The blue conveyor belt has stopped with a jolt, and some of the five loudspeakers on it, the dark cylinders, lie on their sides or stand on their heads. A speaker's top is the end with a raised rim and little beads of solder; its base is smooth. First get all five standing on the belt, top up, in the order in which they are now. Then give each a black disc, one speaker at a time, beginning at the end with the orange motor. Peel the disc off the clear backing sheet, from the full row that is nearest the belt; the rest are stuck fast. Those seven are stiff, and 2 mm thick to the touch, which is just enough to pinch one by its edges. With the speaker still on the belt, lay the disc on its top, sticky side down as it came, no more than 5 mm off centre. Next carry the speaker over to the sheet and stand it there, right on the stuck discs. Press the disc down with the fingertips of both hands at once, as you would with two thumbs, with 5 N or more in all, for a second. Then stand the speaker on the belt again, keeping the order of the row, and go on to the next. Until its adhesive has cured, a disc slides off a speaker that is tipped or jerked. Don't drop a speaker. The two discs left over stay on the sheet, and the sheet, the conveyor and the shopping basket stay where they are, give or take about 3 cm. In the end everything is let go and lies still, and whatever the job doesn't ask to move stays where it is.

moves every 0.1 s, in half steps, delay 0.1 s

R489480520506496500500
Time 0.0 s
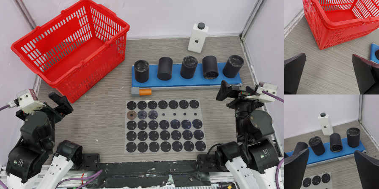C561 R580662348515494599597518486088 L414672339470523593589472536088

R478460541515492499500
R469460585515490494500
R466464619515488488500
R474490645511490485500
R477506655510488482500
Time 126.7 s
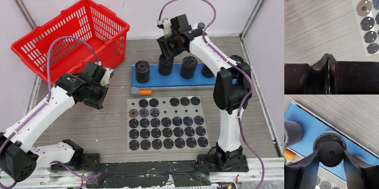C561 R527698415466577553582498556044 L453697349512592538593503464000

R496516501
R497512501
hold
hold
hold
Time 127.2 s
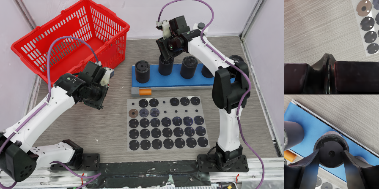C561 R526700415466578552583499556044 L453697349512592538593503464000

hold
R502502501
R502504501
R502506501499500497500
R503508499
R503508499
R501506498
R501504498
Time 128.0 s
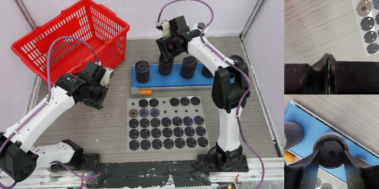C561 R526701416466578552583498556044 L453697349512592538593503464000

R501504496
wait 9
R501502498498500499514
R501502498498500499507
hold
hold
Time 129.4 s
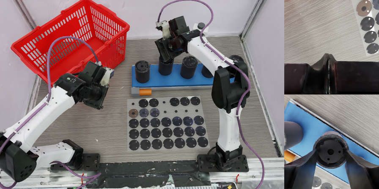C561 R526701415467579552583498556053 L453697349512592538593503464000

hold
hold
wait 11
R499498502502500501536
R499498502502500501536
R500498500500500500527
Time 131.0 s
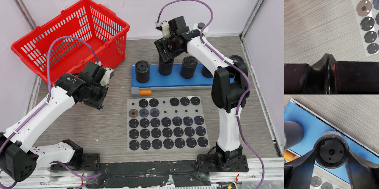C561 R526702415467579551583499556073 L453697349512592538593503464000

hold
R502496501
R502494501
R502494501
R500502506506500502500
R496510513509500503500
R497522509509500503500
R501536504506500502500
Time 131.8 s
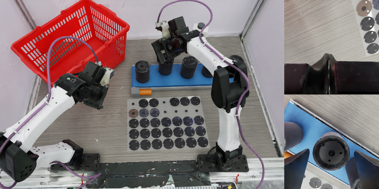C561 R525703416466578552583498556087 L453697349512592538593503464000

R501540496
R501534498502500501500
R503530497
R503526497500500500500
R503522497
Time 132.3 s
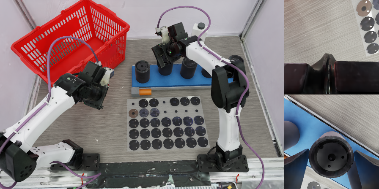C561 R526709415467579551583498556087 L453697349512592538593503464000

R503512499
R501512498502500501489
R501512498500500500489
R503512499500500500492
R503512497
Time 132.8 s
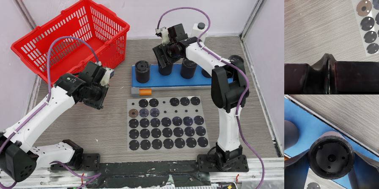C561 R526710415467579552583498556077 L453697349512592538593503464000

R503510497
R501508496
R500500500502500501485
R499496504502500501485
R499496502502500501489
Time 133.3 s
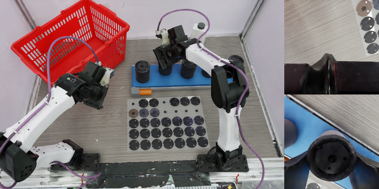C561 R526712414467579551583499556072 L453697349512592538593503464000

R501496503502500501490
R501496503502500501490
R501496503502500501490
R503486499
R504476495
R503452491
R501426485
R491412457504498501490
R480398428506496502490
R464400395509494503490
R453412370511492506490
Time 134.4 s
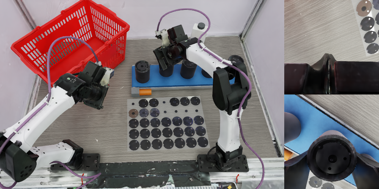C561 R526708409468581549582497557072 L453697349512592538593503464000

R454436360507494504490
R460456364505496504490
R463466373505500504490
R466470377507502504490
R461472379508502507490
